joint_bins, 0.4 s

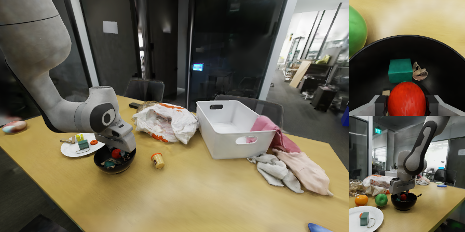R joints 7 17 4 -145 -6 161 65, 448 93 68, 0 -2 -100, -7 -100 2, 43. Camera 102 -313 477, 83 33 -45, 37 -93 0

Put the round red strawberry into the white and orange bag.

133 122 116 140 101 133 163 124
